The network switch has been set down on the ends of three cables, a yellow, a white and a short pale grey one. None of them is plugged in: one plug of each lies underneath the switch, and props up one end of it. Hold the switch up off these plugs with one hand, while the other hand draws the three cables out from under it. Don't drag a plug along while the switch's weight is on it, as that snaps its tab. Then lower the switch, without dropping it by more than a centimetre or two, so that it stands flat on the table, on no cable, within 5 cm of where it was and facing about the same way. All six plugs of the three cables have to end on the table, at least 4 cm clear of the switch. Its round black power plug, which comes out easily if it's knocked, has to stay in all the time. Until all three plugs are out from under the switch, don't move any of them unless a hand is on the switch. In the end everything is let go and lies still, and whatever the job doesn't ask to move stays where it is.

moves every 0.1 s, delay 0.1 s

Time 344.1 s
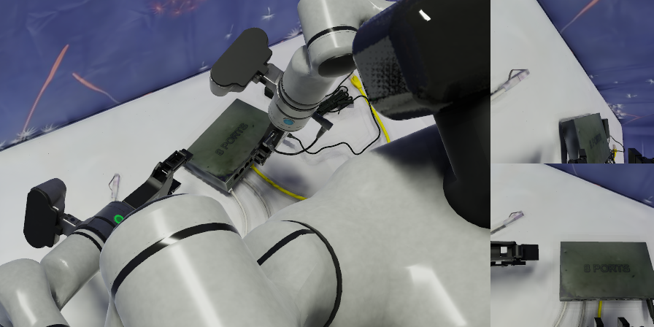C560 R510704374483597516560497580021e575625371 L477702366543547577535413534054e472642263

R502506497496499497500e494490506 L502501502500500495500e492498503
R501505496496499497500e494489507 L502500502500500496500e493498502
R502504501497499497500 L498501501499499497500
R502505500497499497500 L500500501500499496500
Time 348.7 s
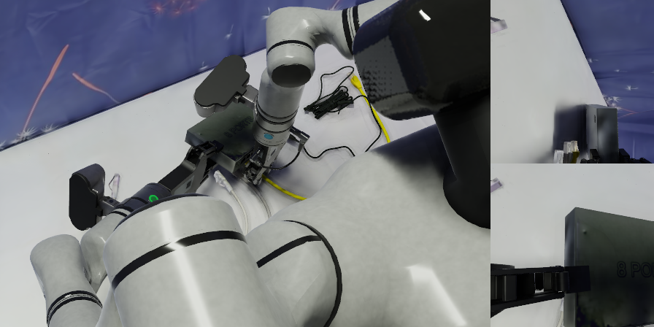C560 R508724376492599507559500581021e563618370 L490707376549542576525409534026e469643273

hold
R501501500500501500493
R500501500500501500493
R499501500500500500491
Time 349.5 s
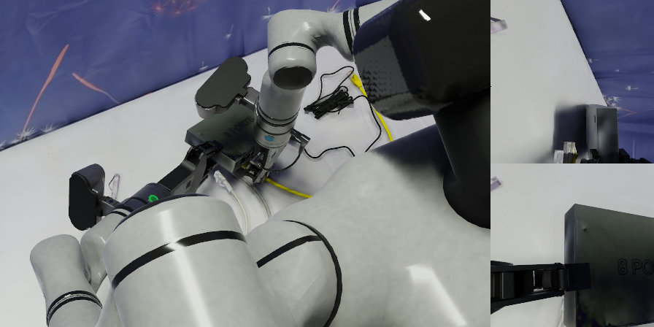C560 R508725376492599506560500580004e563618369 L490707376549542576525409534026e469643273

hold
hold
R501499498
R502499498
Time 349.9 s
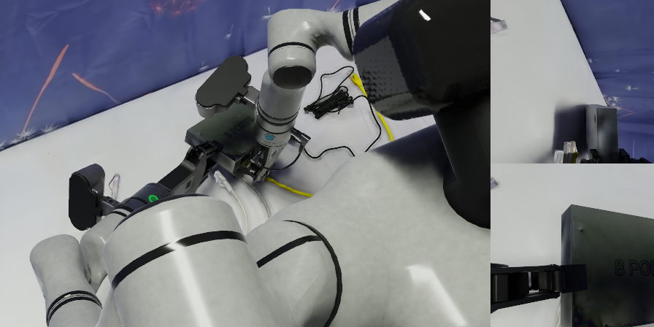C560 R508725376491599506560500580004e563618370 L490707376549542576525409534026e469643273

R517500494
R529499487e523496518
R524500492e515495514
R521499496
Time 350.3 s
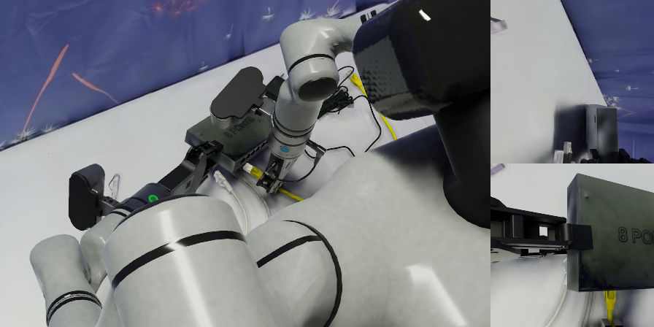C560 R515724371492599506560500580004e568617374 L490707376549542576525409534026e469643273

R526500488
R531501486
R530501489
R529500489
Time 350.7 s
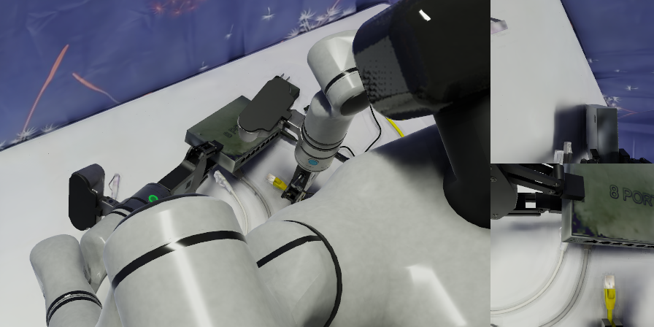C560 R524724365491599506560501580004e576618377 L490707376549542576525409534026e469643273

R520501494e520512499
R509501501e514512496
R504500501500501500519
R501498498499500500519
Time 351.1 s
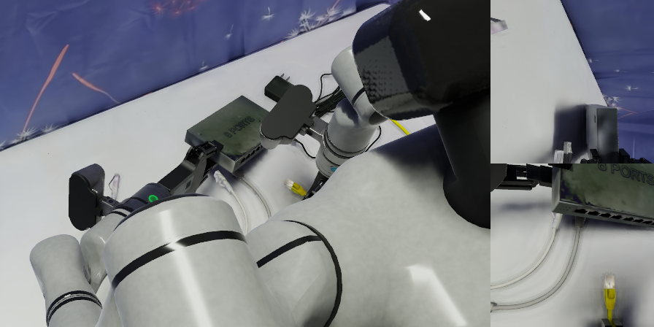C560 R530724363491599506560500580006e582620378 L490707376549542576525409534026e469643273

R501491501500500499514
R502483503
R484475505501501500513e490493502
R467471508501501500513e476490499
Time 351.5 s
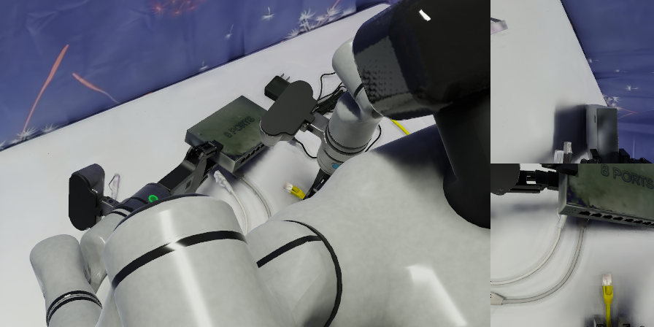C560 R529719362492599506560500580025e581619379 L490707376549542576525409534026e469643273

R476482502500500500508
R494495499
R503501500
hold
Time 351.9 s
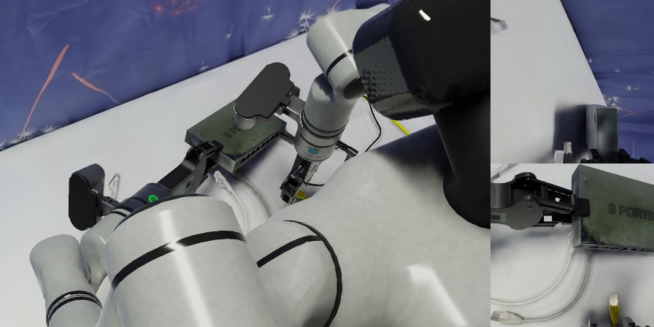C560 R522713363491599506560501580035e576616378 L490707376549542576525409534026e469643273

hold
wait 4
R486505503500500500528
R472511504500500500528
R465511500499500501517
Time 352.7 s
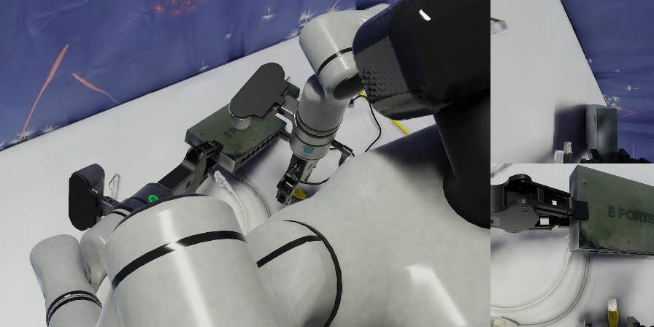C560 R519715365493599507560499580053e573617377 L490707376549542576525409534026e469643273

R466511498
R465511500
R466511499
R480511496
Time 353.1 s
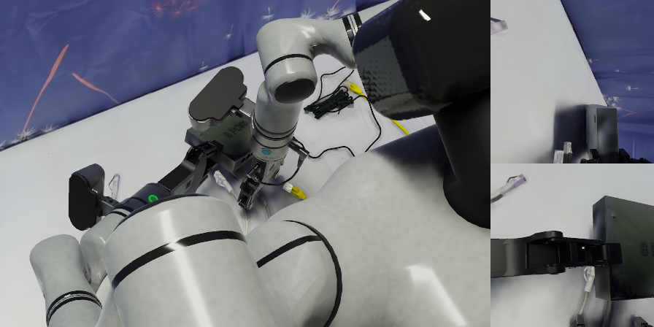C560 R506720367493600507560499580062e562618369 L490707376549542576525409534026e469643273

R494512494
R499508497
R500504499e497495502
R499501499500500501488e497493504
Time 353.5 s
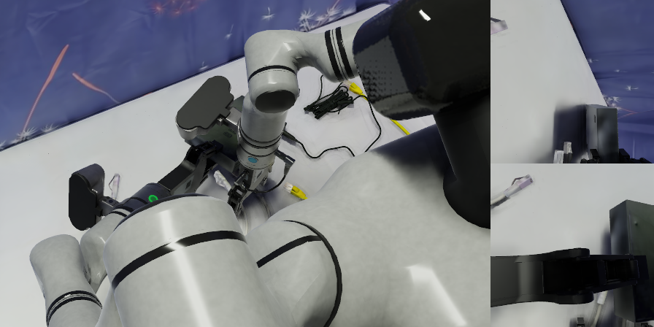C560 R503724366492600506560500580062e557618364 L490707376549542576525409534026e469643273

R498498501500500501488
R498499501500500501479
R498500501500500500485
R500501500500501500479
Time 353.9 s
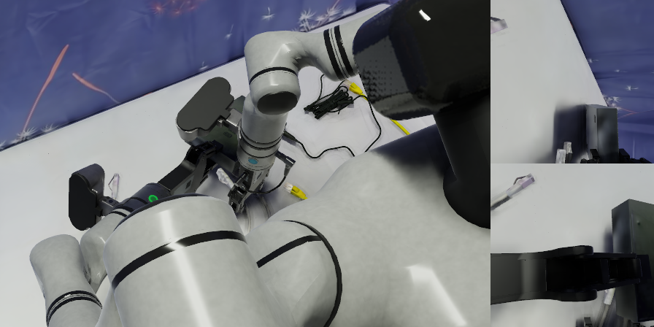C560 R503724366492599506560500580042e557617365 L490707376549542576525409534026e469643273

R499501498500500500485
R500503500500499500468
R500503500500500500474
R501502498500500500488e498494502
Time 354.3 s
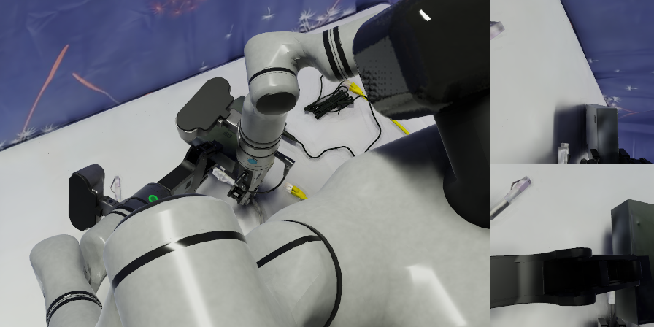C560 R503724366492599506560500580010e557617365 L490707376549542576525409534026e469643273

R503501497500500500493e498493504
R513499486500500500493
R522499476500500500493
R518500485
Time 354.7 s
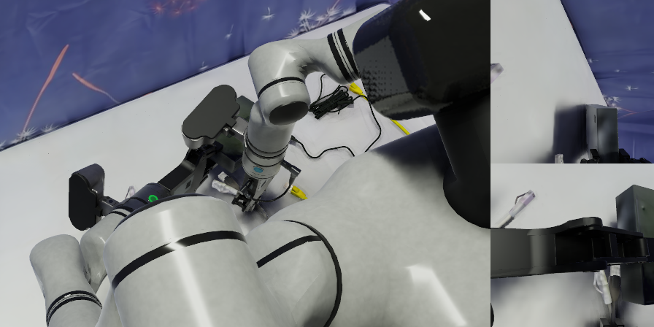C560 R505724361491599506560501580008e558615367 L490707376549542576525409534026e469643273

R518500489
R522500482
R524501476
R523501479
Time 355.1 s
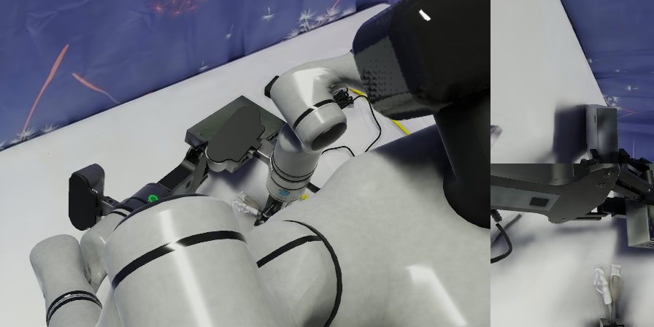C560 R514724352491599506560501580008e562616370 L490707376549542576525409534026e469643273

R523501480e514514500
R515500489e513514498
R507501495
R502500498500501499521
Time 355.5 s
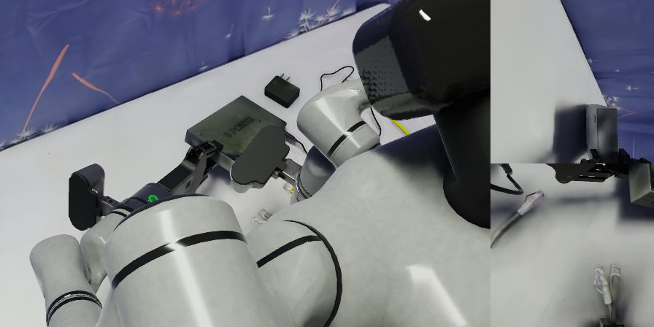C560 R521724346491599507559500580008e566619371 L490707376549542576525409534026e469643273

R501499499499501499521
R500490500499500500515
R500483502
R498472507501501500514e501491508
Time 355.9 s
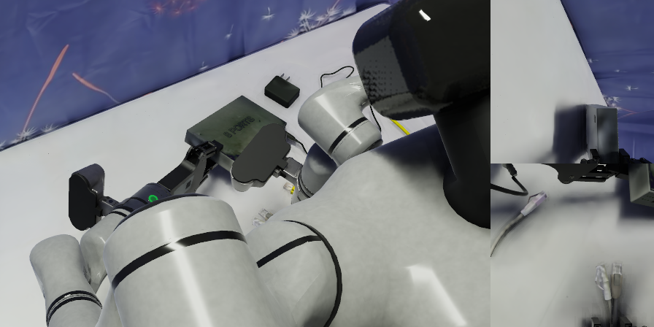C560 R521721345491599505560501580027e566619372 L490707376549542576525409534026e469643273

R497464511501501499514e500485511
R499478509501500499508
R501494506
R502500502
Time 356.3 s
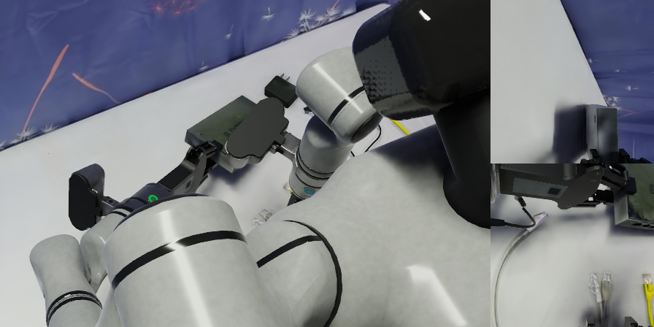C560 R519711347491599506560501580040e567615375 L490707376549542576525409534026e469643273

R501501501
R501501501
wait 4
L499502499500500500514
L499504498500500500506
L500507498499500501514
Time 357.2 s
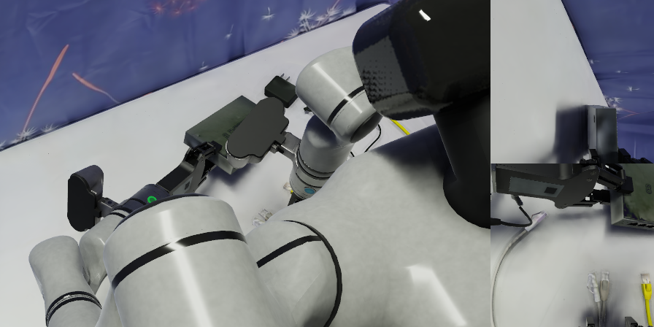C560 R520711348492599506560500580040e566614375 L489708376548543576526410534031e469643273

L502508499498500501509
L503511499497500501517
L503511500497501501511
L504511501497501502506
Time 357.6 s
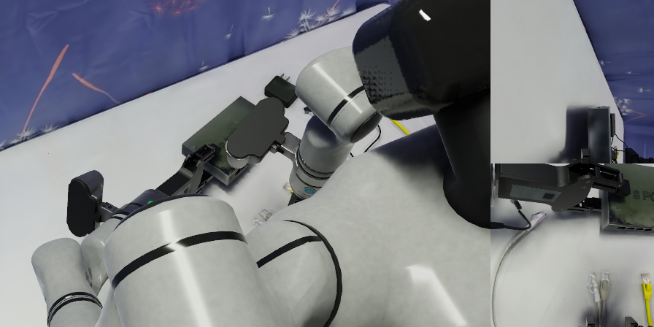C560 R520711348492599506560500580040e566614375 L488712375547546575528412538049e469643274

L503511501497501503500
L504507501
L504503501
L502500498e495498500
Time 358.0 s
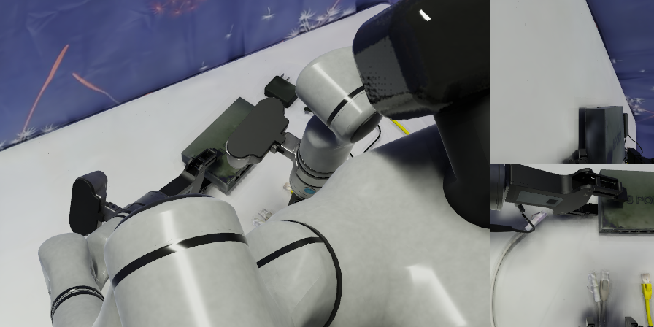C560 R520711348492599506560500580040e566614375 L488717375546551573531414541052e469643275

L500498496e494497497
L494498494
L494499492
L495496491
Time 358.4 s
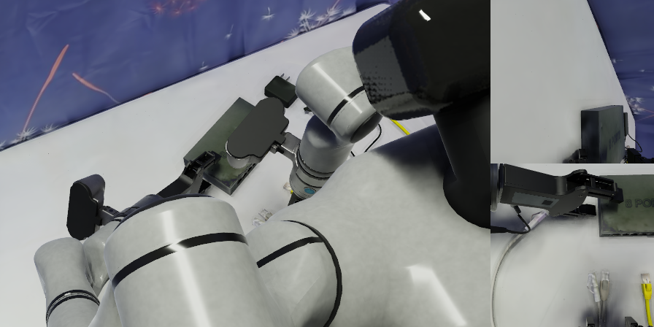C560 R520711348492599506560500580040e566614375 L487717373546550573530414540052e467642274

L495492490
L495485490
L494479490
L494470490
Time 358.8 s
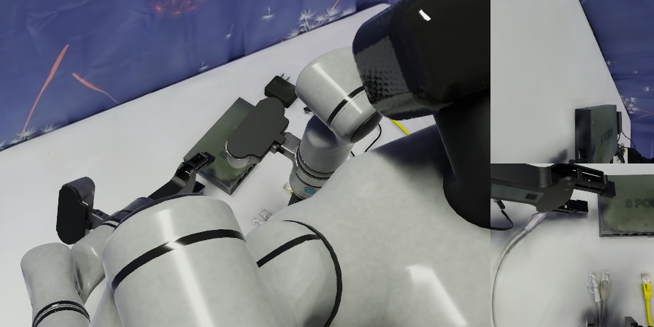C560 R520711348492599506560500580040e566614375 L485711370546550573530413540052e465640268

L494464490
L496479493
L497497496
L501502497
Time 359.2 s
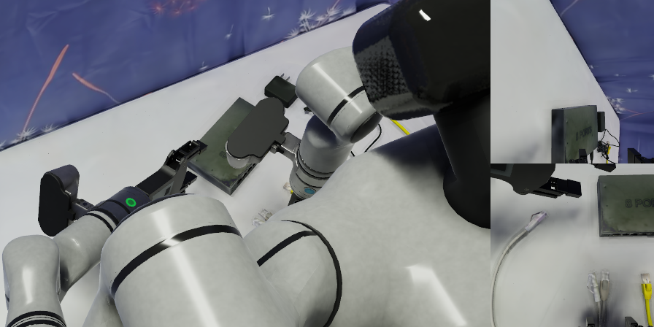C560 R520711348492599506560500580040e566614375 L483700368546550573530413540052e461636261

L501501499
hold
L502500499
hold
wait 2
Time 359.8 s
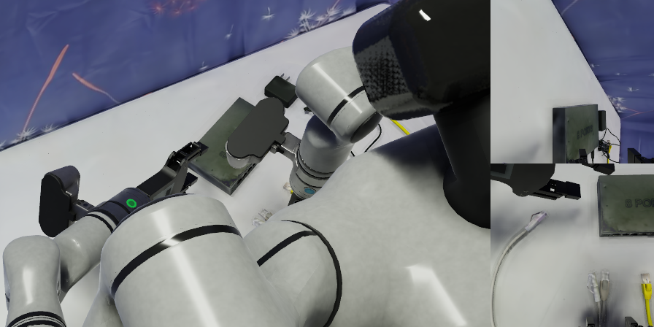C560 R520711348492599506560500580040e566614375 L483700368546550573530414540052e461636261

hold
hold
hold
hold
